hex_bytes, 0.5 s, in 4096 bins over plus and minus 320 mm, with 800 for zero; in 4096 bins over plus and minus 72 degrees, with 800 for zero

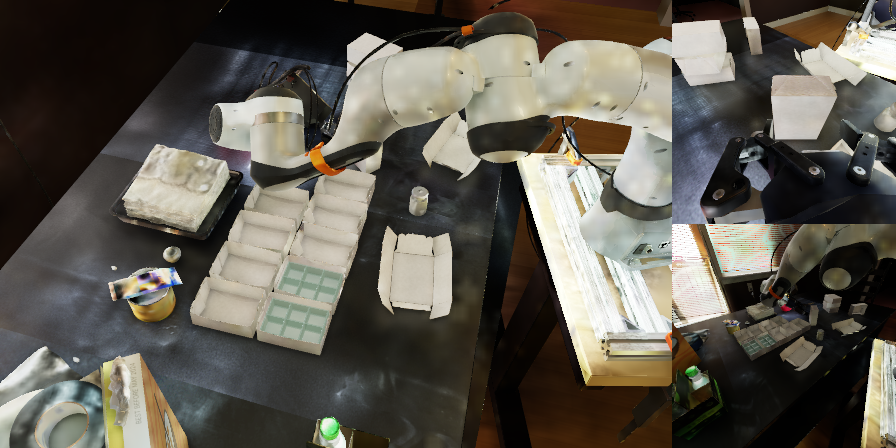R 28 822 956, 72 50 47, 54 1 -84, 88. Camera 916, 0 76 65, 100 0 0

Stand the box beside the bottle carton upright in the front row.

93D7E17AA7BE694A37172
